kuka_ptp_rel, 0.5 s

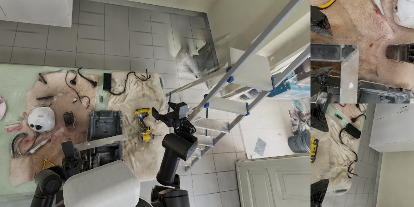R joints -4 -7 -16 -134 37 71 68, 483 -324 296, 77 25 -59, 29 -96 -2, 92. L joints 24 8 -12 -127 62 60 66, 258 126 59, 36 4 -93, 18 -98 3, 62. Camera 144 5 1239, 33 -29 -90, -10 -96 27

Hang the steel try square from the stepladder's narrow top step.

L: PTP_REL {A1 -2.35, A2 3.65, A3 -3.21, A4 4.61, A5 1.22, A6 -5.70, A7 -0.84}
L: GRIP(56.4)
